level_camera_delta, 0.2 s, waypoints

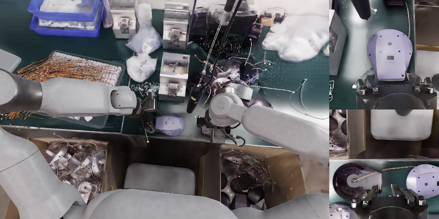R 166 809 217, -4 99 10, -100 -4 6, 29. L -33 873 247, 38 93 -1, 1 -2 -100, 71. Camera 890, 0 94 34, 100 0 0

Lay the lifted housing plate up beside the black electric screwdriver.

R504507503501498496501 L499502500500500500459
